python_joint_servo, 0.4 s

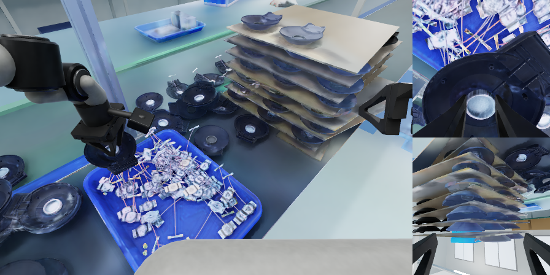R joints 51 72 126 -142 7 -67 -67, 324 -243 262, 77 4 -63, -3 100 4, 89. L joints -101 74 -102 -113 12 20 -63, 379 272 111, 0 0 -100, -99 10 0, 29. Torso joints 480. Base. Camera 64 60 466, 70 -1 -72, 0 -100 0
right.servo_j([0.892, 1.259, 2.191, -2.480, 0.116, -1.164, -1.173])
right.gripper.move(0.089)
left.servo_j([-1.764, 1.287, -1.786, -1.981, 0.214, 0.344, -1.099])
left.gripper.move(0.029)
torso.move(0.480)
base.move(0.000, 0.000, 0.000)

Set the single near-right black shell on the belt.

left.servo_j([-1.745, 1.380, -1.782, -1.928, 0.165, 0.261, -1.123])
left.gripper.move(0.023)
base.move(0.000, 0.000, -0.001)
